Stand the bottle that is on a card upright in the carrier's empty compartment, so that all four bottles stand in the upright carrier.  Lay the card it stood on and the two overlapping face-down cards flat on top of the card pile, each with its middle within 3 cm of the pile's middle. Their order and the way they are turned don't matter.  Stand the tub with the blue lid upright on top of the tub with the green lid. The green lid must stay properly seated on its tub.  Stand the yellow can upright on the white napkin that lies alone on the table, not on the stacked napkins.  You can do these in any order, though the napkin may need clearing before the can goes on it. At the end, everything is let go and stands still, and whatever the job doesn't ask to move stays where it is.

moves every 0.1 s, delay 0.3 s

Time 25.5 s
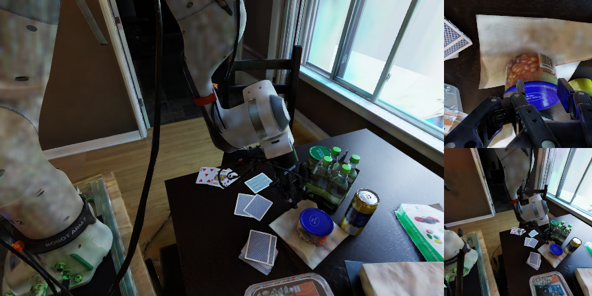C538 R548640355535584458576500565040e460495351

R500497500
R500497500
R500497500
R499497500
R499498499
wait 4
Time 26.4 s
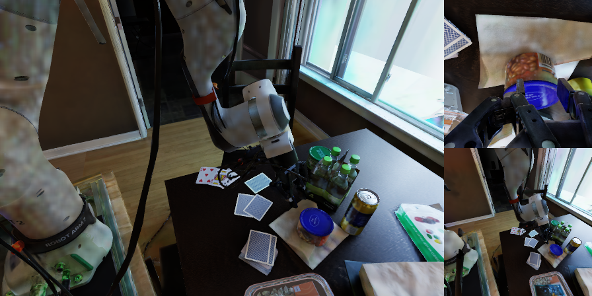C538 R549639356535584458576500565040e460495350

hold
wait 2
R503508497500500500540
R505517494500500500540
R508529489500500500540
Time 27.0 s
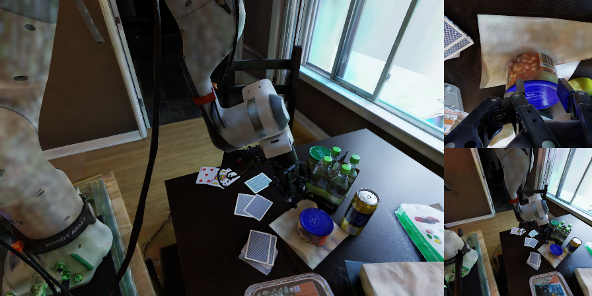C538 R548639355535584458576500565040e460495350

R512540486500499500534
R516543485500499500525
R520541486500499500516
R523533488501500499507
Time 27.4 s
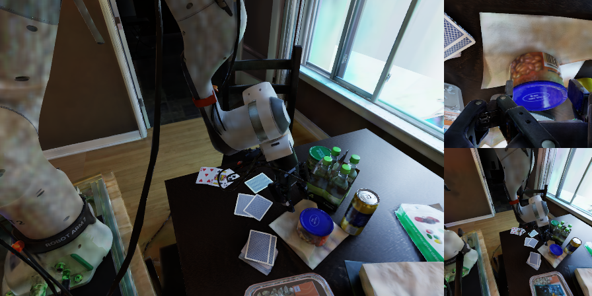C538 R548641353535584458576501565067e461496351

R524527490
R524521489
R524518488
R523517488
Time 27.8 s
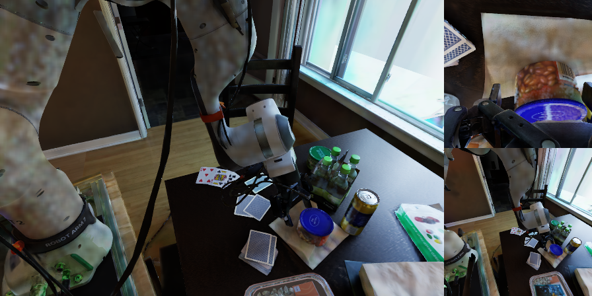C538 R550649348534584458576501565088e465502352

R521516488
R517515491
R513514495
R510513498
